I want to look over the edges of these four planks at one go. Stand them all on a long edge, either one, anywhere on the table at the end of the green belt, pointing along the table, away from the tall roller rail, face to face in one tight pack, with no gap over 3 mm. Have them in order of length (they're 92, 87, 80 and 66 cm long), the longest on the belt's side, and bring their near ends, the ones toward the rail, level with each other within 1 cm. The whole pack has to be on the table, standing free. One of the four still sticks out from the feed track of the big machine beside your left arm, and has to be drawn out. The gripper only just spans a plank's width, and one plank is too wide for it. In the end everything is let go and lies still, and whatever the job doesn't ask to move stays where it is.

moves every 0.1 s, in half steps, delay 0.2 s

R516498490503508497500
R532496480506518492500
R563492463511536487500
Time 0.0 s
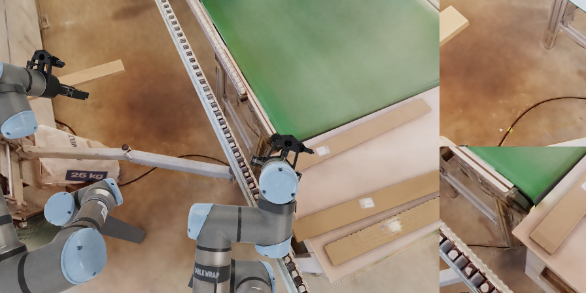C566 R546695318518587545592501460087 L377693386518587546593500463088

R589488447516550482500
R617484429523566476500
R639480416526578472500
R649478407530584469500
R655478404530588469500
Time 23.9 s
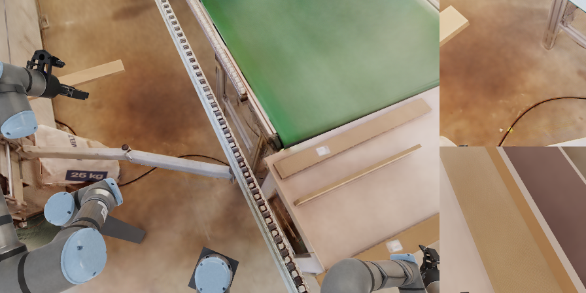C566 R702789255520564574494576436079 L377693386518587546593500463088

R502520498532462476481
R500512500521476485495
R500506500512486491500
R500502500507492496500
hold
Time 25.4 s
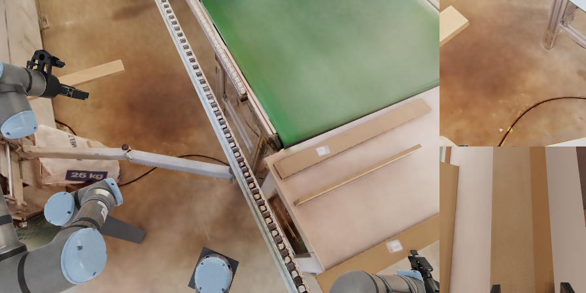C566 R702795257508545589520587454046 L377693386518587546593500463088

R489518525
R492490518
R492464518
R491448516
R493432516
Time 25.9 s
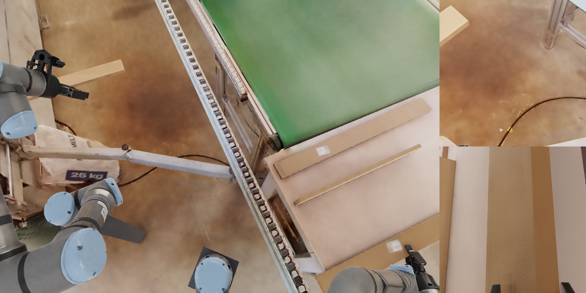C566 R700797261507545589519587454046 L377693386518587546593500463088

R495442513500498498460
R496456511500498498460
R497470507500498498460
R499478506
R499462504500500500461
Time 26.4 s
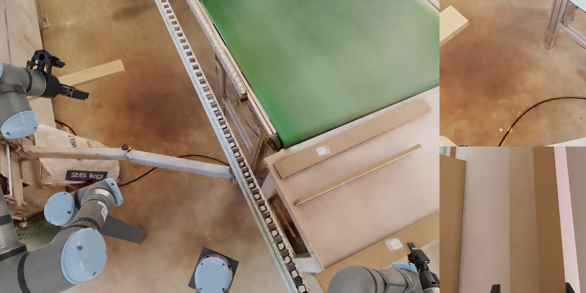C566 R699790262507545589520587454038 L377693386518587546593500463088

R499446504500500500475
R501450504500500500480
R501456504500500500480
R501470504500500498480
R501478504
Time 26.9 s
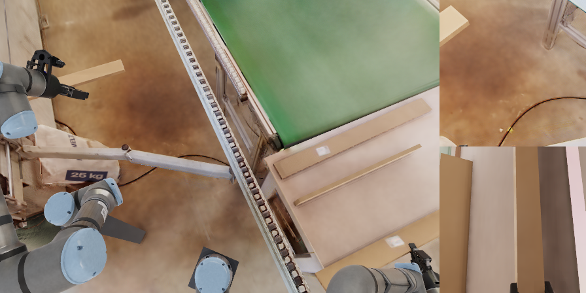C566 R699786262507545589519587454019 L377693386518587546593500463088

R501482504
R501486504
R500490502
R498494502
hold
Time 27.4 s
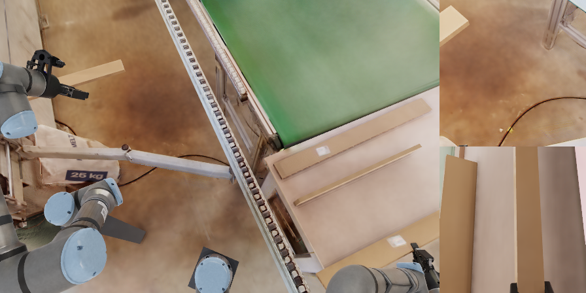C566 R699783263507545589520587454019 L377693386518587546593500463088

hold
hold
hold
hold
R495484524491500496490
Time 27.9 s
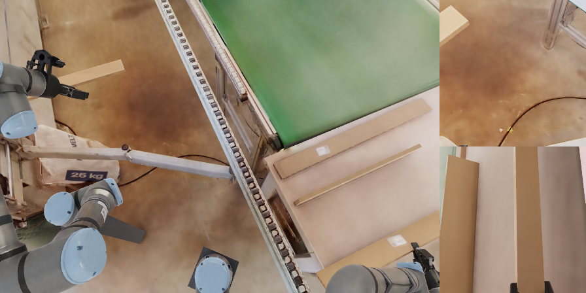C566 R699783263507546589521586454019 L377693386518587546593500463088

R489466550480500492490
R479434591464502486490
R472408623450502480490
R465390645441502474490
R462378660436502471490
R459372665434502470490
R458370669434502470490
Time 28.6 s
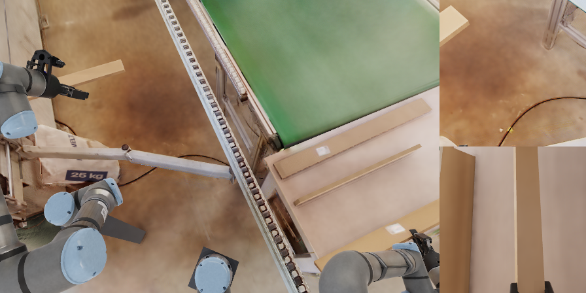C566 R695772279512564576527572436019 L377693386518587546593500463088

R458368669432502470490
R458368669431500468490
R458368669432500470490
R457368672431500468490
R456376680438500471490
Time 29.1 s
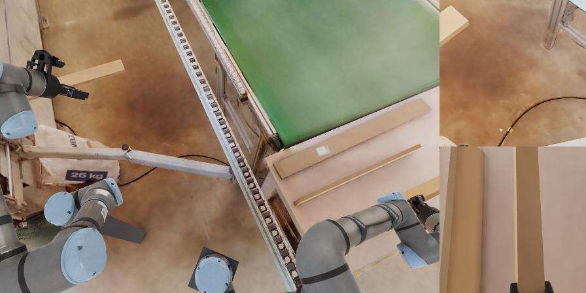C566 R689753305523584549536540415019 L377693386518587546593500463088

R454390687442500472490
R452418695452500476490
R450444704461500480490
R453502693470500484490
R456558680477500489490
